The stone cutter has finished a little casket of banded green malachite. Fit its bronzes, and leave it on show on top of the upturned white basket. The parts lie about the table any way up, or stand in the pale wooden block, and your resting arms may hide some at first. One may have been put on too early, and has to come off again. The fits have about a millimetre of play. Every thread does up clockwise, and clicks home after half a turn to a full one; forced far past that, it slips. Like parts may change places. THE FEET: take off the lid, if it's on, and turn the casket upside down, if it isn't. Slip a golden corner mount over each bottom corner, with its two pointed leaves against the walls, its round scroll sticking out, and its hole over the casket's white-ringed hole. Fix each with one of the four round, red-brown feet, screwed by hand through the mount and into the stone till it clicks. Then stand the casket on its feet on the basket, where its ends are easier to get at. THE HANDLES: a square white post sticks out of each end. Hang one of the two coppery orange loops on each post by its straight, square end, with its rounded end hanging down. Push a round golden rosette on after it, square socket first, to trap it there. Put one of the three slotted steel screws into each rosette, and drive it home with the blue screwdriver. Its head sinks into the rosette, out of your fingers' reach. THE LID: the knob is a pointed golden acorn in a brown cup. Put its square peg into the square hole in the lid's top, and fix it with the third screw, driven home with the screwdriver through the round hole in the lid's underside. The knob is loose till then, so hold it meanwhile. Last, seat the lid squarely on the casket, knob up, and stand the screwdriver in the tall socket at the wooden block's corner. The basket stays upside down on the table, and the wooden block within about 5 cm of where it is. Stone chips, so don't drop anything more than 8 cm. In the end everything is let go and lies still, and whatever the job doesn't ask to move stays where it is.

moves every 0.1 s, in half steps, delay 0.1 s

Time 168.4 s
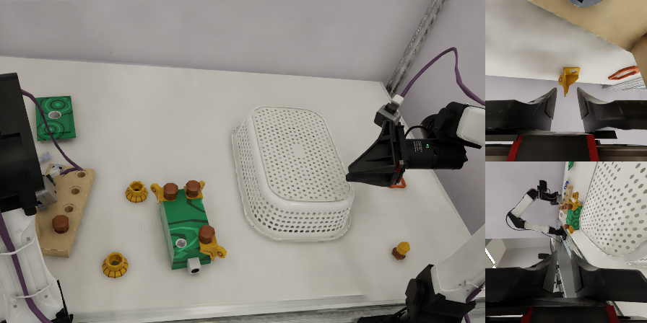C545 R575635382404525508526594522031 L407675359469594485542500409046

L500500500500500500460
L500500500500500500467
L500498500500500498490
L500498500500500498490
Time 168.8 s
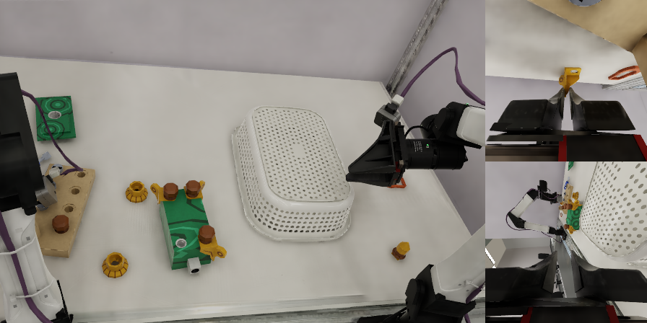C545 R575635382404525508526594522031 L407675359469594485542499409011

L500498502500500498490
L505488495496500497490
L508478487495500495490
L508454489495500495490
L505430493
L499424506504498501490
L496428512510498504490
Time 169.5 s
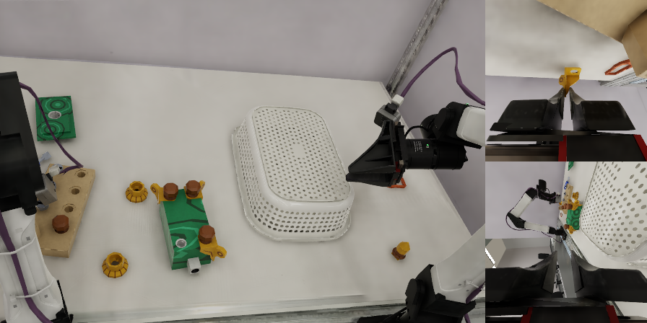C545 R575635382404525508526594522031 L407671358470594482542496409011

L499450504508498503490
L502466498
L502476498
L502476498
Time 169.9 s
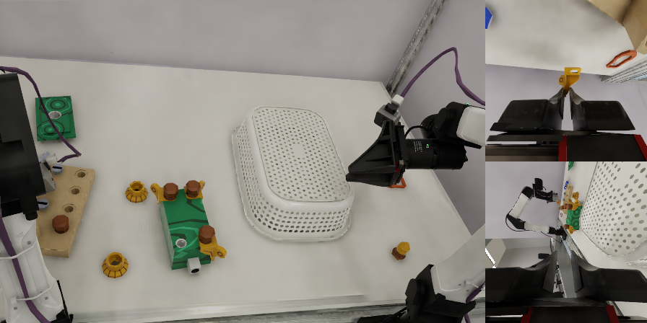C545 R575635382404525508526594522031 L406667359469594483542498409011

L502476500
L502476502
L500478502
L500484502
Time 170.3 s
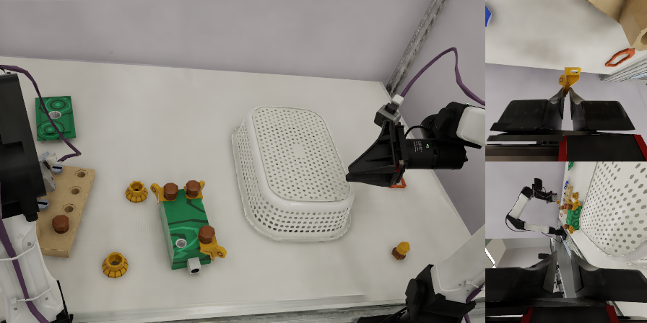C545 R575635382404525508526594522031 L406664359469594484542499409011

L502494500
hold
hold
hold
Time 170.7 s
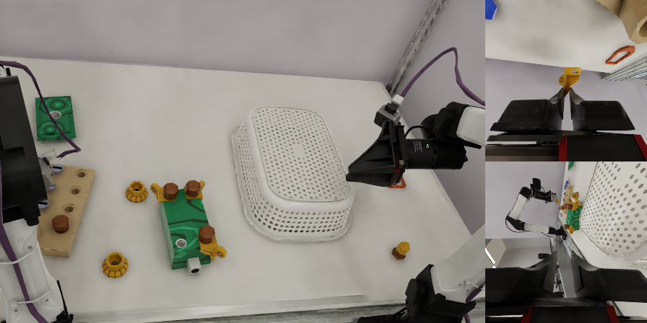C545 R575635382404525508526594522031 L406663359468594485542500409011

hold
hold
hold
hold
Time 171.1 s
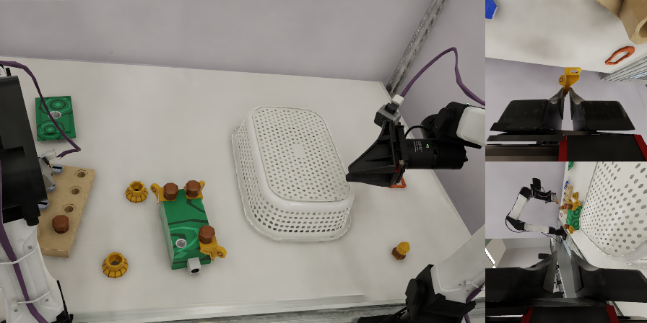C545 R575635382404525508526594522031 L406663359468594485543500409011

R486500512494496501500 L526496502504502488490
R474500524488492500500 L553490500507502479490
R439500551478478501500 L596462509519504467490
R412496573471464502500 L631432518531508458490
R399496588471460502500 L655406534541512456490
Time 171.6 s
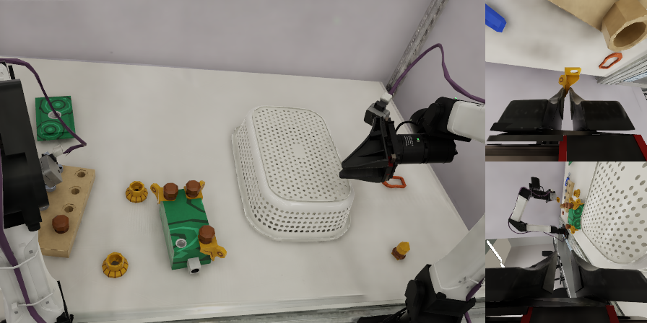C545 R570636386403525500525595517031 L413661359477597490542500409011

R402498584471460502500 L662394541548512455490
R427498564480472501500 L663402548550512453490
R448496549490482502500 L664412554552512451490
R475492518493492503500 L668430565556514450490
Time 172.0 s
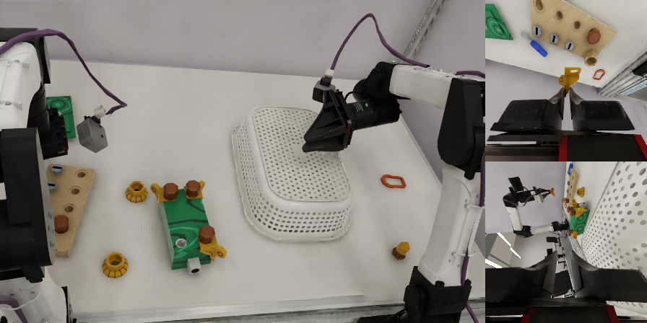C545 R554639402406524477522597512031 L438643368497598520535520408011

R489486504 L672438576563514449490
R494488497 L681450587569516446490
R494490497 L686464594574516443490
R494490499 L690472590574516441490
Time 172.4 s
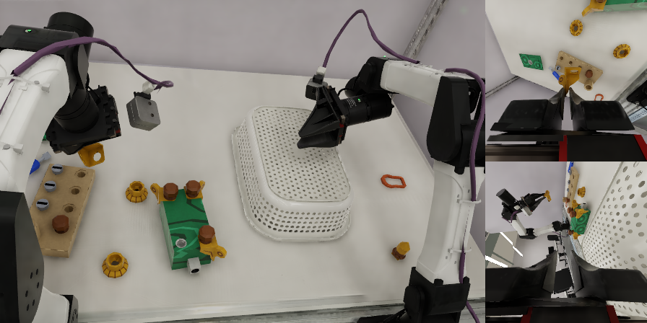C545 R554638403406524476522597511031 L460635374517589543532536412011

R494490499 L694466595578516439491
R494492499 L696450593583518436491
R494494501 L696434593587518433491
R496498499 L693420585590518431491
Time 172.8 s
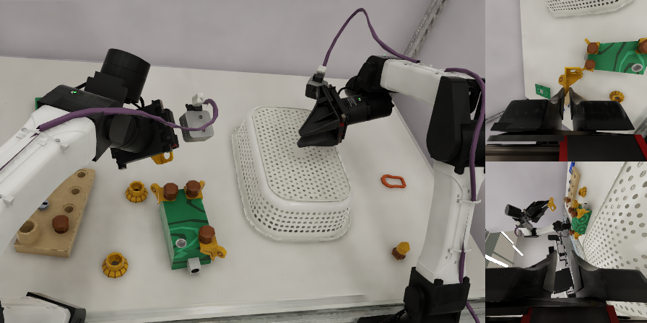C545 R553637403406523476521597511031 L488637381542567561533551421011

L692406579592518427491
L692412568590518427491
L693424559588520427491
L689456546577520435491
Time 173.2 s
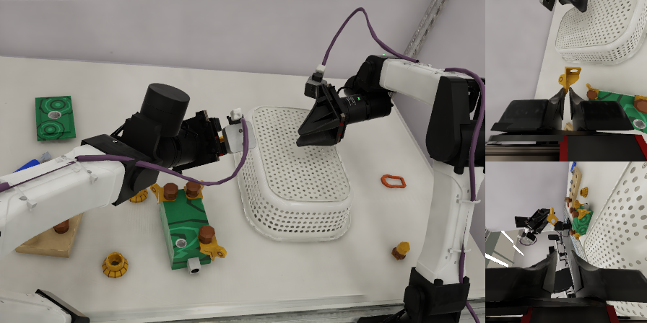C545 R553637403406522476520597511031 L515635389563533570539564434010

L685478533570522440491
L656500522552520453492
L625520514536516467492
L576502506528510474492
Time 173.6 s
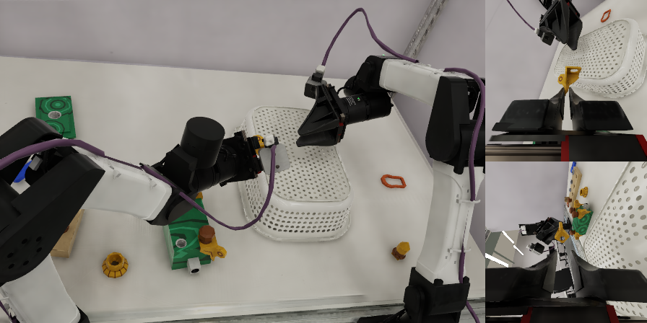C545 R553637403406522475520597511031 L535643392573517566541567438009

L528462504524502477492
L507426507526496476492
L501436504521496479492
L502450502517498484492
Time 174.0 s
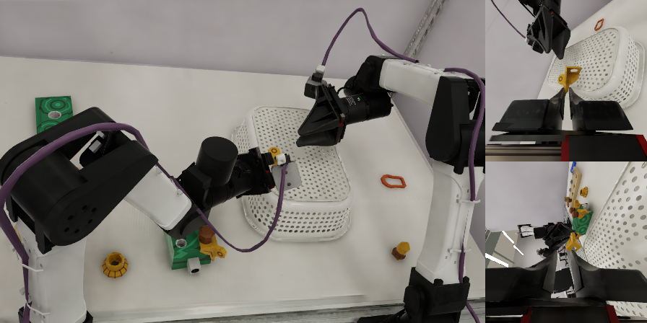C545 R553637403406522475520597511031 L541646393575511565542569440009

L502456500514498486492
L502462498514500488492
L500468498512500490492
L500476498509500491492
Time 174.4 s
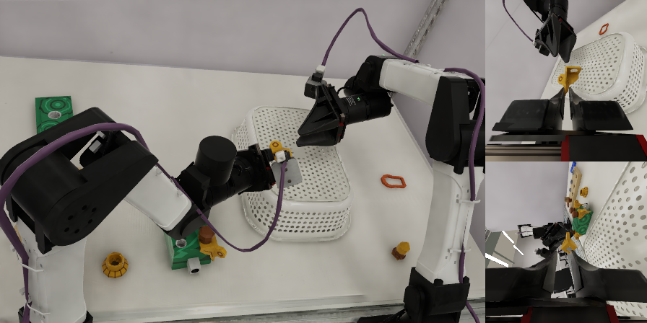C545 R553637403406522475520597511031 L541643393575505566545569444009

L500484498505500495492
L502490498
hold
hold
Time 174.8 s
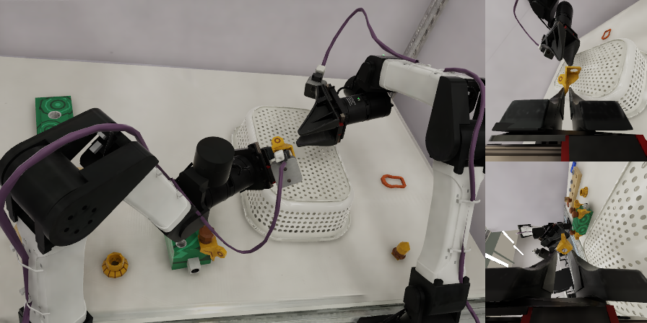C545 R553637403406522475520597511031 L542640393575501566547570445009

hold
hold
hold
R492500501505496505500
R484500501510494512500 L500504502
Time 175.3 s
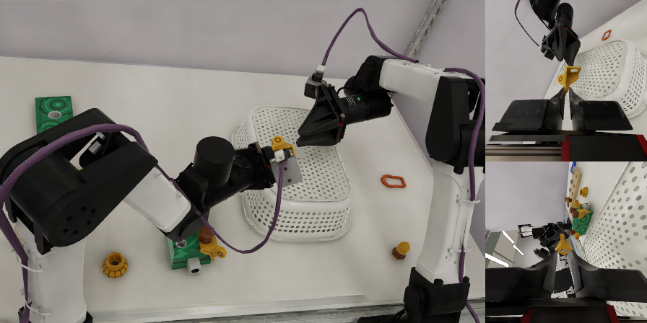C545 R553637403406522475520597511031 L542640393575501566547570445009

R467502503512492514500 L500504502
R455502505512490514500 L500504502
R446498506512494512500 L500504502
R446496508511498510500 L500504500
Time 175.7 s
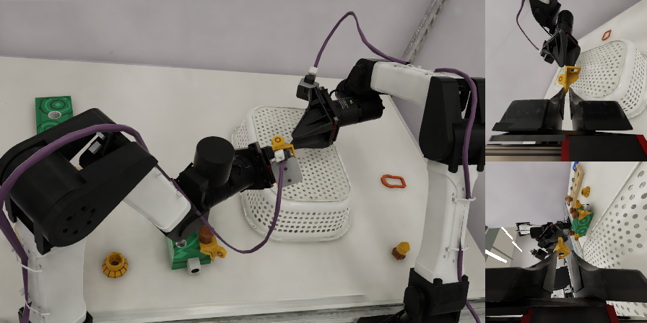C545 R549639402406520472516598515031 L542640393575501566547570445009

R455496501505500507500
R463488492
R468476483506498503500 L504492499
R472474473506494503500 L507488497505506497492
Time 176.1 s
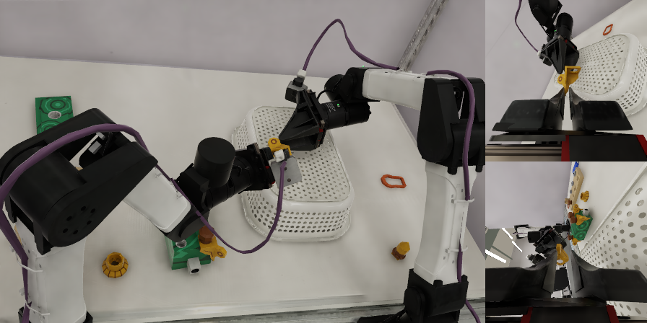C545 R544642403405518473515598514031 L540642394573504568547569445009

R474474472504492503500 L509486495505506497492
R483478477504494503500 L506488499505504497492
R497480491 L502490502
R503480496 L499494504
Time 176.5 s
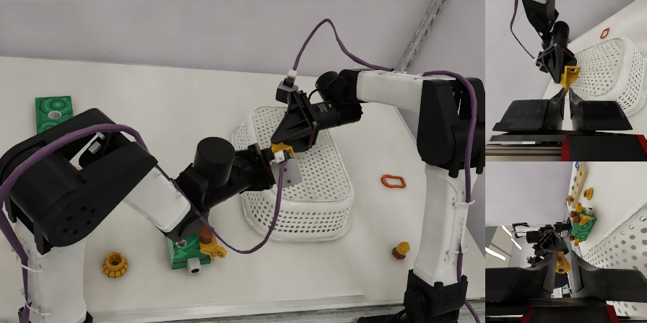C545 R540642400407518469514598515031 L542641393576502565546569444009

R503478496 L497498504
R504478499 L497500504
R502478498 L497500504
R502484498 L497502504
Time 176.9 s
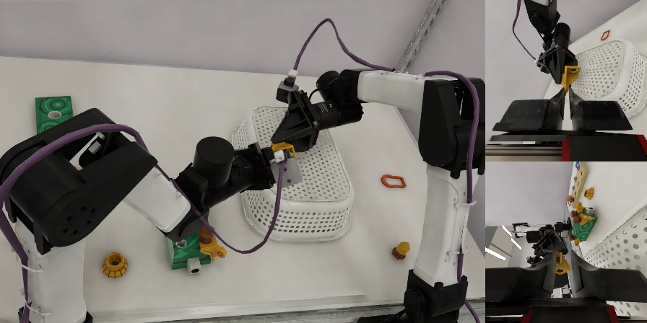C545 R540640399406518470514598516031 L542640393576501565546569445009

R502492500 L497504504
L498504502
L498504502
L498504502
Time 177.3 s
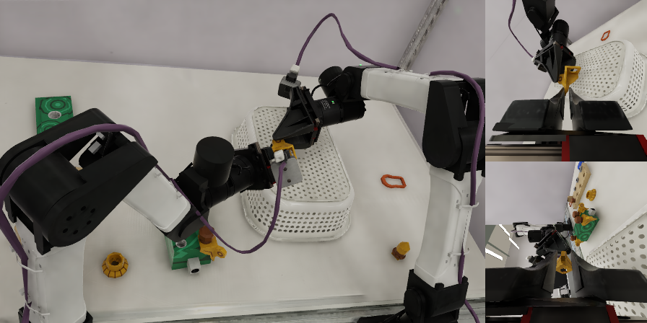C545 R540639399406518470513598518031 L542640393576501565547569445009

R502504500 L498504502
R502504500 L498504502
R502504500 L498504502
R500504500
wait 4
R500502502500500500469
R500502500498500500469
R500502502500500500480
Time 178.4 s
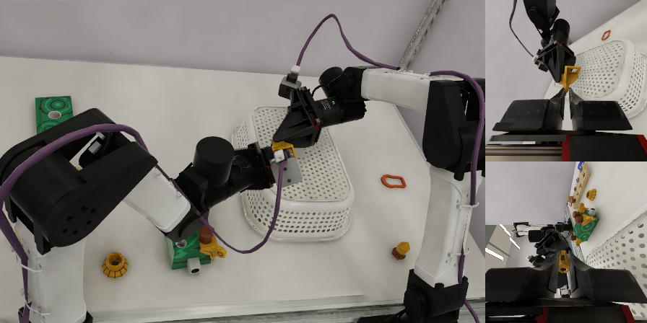C545 R540639399406518470513598517014 L542640393576501566547569445009

R500502500498500500494
R500502500498500500494
R500502500498500500494
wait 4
L500502500500500500524
L500502500500500500524
L500500500500500500522
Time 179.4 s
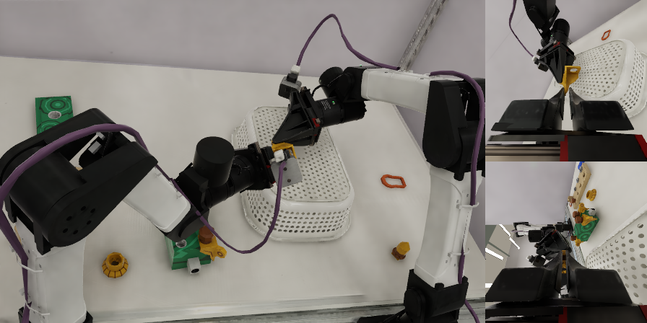C545 R540639399406518470513598517008 L542640393575501566547569445030

hold
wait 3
L493500493
L484500485
L465502466
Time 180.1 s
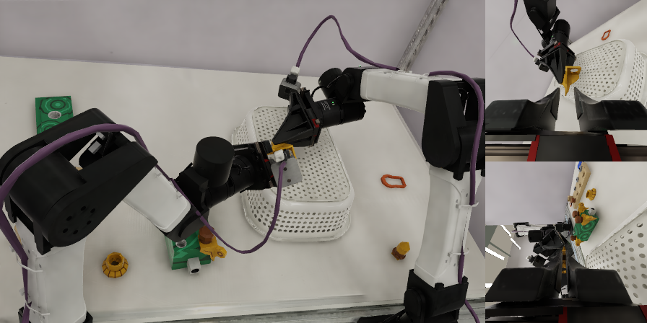C545 R540639399406518470513598517008 L541641393575501566547569445032

L445500449
L445494449498500500500
L456490461498500498500
L459516477480492501500
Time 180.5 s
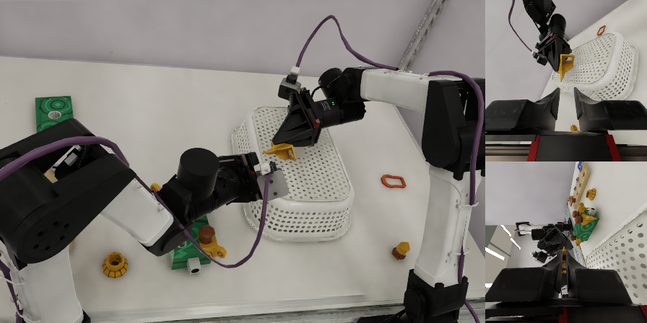C545 R540639399406518470513598517008 L535640386575501566547569445032

L456554481461486506500
L435576474433474502500
L414584466413462499500
L397576460404450491505
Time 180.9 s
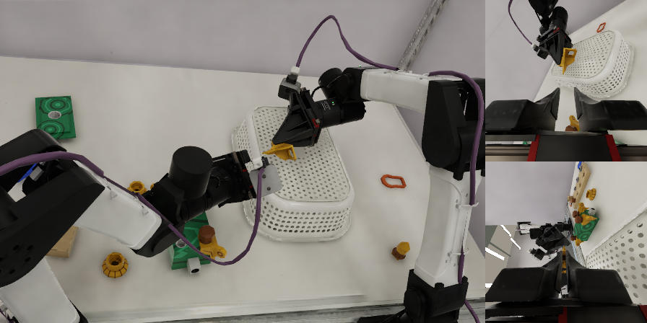C545 R540639399406518470513598517008 L529643383570513570551559437032

L391570457403444487505
R497504483512490498494 L395562457403438483506
R495510465525480496494 L399550458406436479500
R477514440549460496494 L401544458411432476500
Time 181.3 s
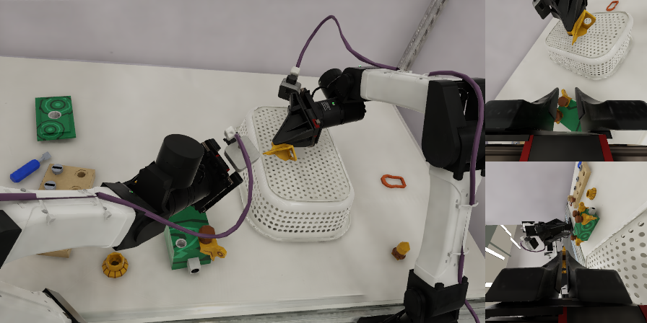C545 R541638398407518469512598518008 L515647379554536576572528436038

R460522421570442493494 L400542454413430472500
R440526406587428489494 L402540450417426471505
R436530405595422489494 L405536449420424469505
R439532412597422489494 L409530449424422468506
